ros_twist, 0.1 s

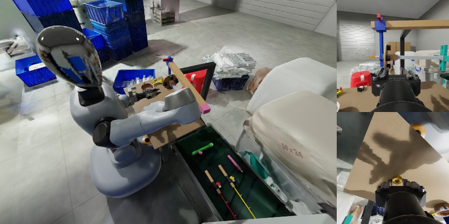R 340 -14 455, 40 29 -87, -58 81 0, 34. L 420 190 585, 99 -14 2, -14 -99 -1, 40. Camera 75 -585 1304, 32 57 -76, 87 -49 0

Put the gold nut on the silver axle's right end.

right_twist: {linear: {x: 0.031, y: -0.089, z: 0.025}, angular: {x: 0.70, y: 0.12, z: -0.06}}
right_gripper: {position: 0.000}
left_twist: {linear: {x: 0.000, y: 0.000, z: 0.000}, angular: {x: 0.00, y: 0.00, z: 0.00}}
left_gripper: {position: 0.040}
